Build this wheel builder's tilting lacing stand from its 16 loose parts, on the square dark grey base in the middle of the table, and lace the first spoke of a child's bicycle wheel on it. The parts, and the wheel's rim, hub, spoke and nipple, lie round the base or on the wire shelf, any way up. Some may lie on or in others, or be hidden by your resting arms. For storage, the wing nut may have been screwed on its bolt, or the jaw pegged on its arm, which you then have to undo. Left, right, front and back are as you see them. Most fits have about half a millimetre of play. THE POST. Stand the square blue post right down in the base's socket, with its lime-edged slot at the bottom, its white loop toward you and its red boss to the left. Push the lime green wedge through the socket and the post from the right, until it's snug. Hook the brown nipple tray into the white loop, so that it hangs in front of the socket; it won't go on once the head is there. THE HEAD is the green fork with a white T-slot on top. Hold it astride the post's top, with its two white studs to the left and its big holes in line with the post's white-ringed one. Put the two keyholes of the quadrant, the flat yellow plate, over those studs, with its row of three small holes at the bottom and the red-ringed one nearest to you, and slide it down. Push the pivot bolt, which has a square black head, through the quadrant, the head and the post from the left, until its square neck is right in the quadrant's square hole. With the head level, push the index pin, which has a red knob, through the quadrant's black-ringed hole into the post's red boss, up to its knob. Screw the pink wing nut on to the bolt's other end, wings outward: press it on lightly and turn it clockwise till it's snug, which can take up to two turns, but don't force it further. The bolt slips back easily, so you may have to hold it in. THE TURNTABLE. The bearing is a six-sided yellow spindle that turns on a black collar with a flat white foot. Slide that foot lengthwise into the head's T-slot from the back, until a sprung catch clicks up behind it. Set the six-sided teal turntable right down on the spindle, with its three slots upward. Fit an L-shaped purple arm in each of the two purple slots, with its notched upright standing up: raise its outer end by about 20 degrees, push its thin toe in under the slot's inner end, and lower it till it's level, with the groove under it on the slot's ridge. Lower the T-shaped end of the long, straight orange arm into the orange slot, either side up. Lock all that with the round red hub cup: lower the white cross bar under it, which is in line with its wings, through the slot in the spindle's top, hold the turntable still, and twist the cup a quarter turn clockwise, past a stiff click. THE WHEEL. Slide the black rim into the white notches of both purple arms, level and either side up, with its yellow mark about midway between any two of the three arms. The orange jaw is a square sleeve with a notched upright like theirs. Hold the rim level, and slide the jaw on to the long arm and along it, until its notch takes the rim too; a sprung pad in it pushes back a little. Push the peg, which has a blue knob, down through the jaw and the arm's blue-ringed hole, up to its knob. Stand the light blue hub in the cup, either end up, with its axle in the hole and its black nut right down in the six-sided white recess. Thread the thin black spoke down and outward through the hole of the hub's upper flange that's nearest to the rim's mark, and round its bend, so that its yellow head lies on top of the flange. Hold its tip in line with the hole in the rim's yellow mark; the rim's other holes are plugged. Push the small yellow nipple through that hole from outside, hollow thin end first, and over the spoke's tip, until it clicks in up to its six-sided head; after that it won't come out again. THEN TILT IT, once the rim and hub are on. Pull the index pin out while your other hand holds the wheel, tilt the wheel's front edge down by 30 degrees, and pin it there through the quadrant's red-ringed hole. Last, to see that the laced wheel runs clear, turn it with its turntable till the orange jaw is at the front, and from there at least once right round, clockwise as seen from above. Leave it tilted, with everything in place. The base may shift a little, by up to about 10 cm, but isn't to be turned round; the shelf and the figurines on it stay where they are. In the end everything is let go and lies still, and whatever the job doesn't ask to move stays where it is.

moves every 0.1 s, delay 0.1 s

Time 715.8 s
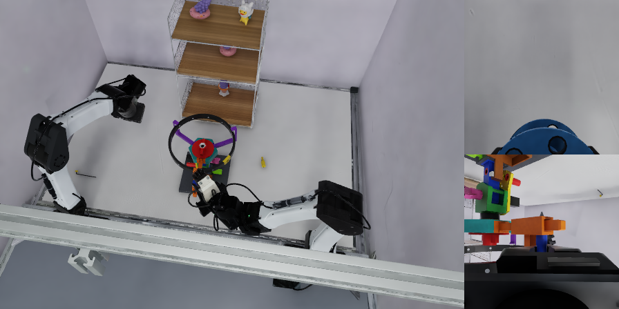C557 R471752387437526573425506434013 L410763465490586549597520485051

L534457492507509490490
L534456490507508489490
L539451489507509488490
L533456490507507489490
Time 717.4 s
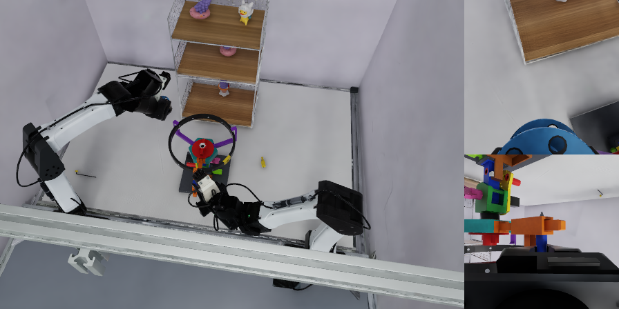C557 R471752387437526573425506434013 L445737450528579555589501454051

L542472466505515494490
L540480467504516497490
L529485478503511498490
L530489479503511499490
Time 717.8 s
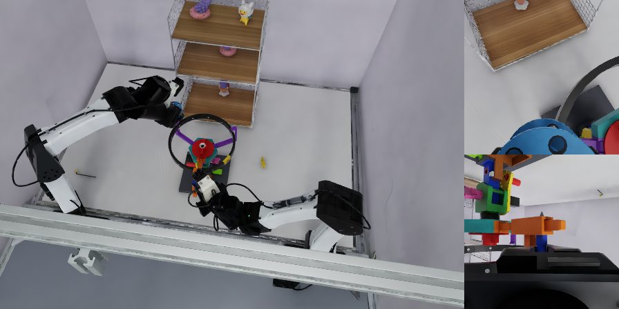C557 R471752387437526573425506434013 L456732440538576552581500441051

L531493477503512500490
L537496470503515501490
L531494475503512500490
L529495476504511499490
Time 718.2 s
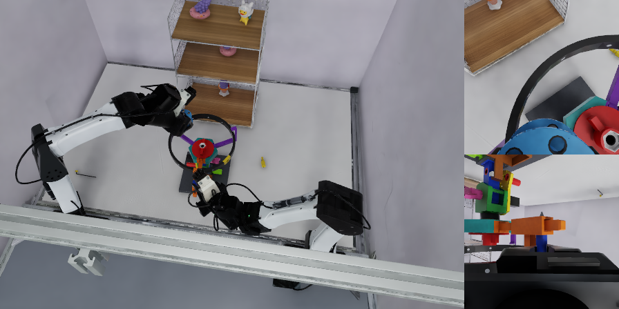C557 R471752387437526573425506434013 L466735431542578546571503430051

L525496479504509499490
L525496479504509498490
L526498480504509498490
L523498485504507498490
